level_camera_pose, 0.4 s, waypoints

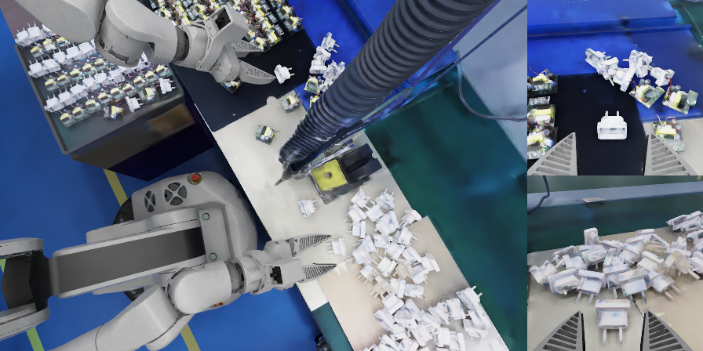R 154 668 -85, 86 50 13, 16 0 -99, 59. L -1 617 371, 63 73 27, 39 0 -92, 67. Base. Camera 710, 0 99 15, 100 0 0
R539667229586550513516500401059 L500654343563573527539500408067 B500500500

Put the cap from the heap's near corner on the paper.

R546672230585551513516500401052 L500654343563573527539500408068
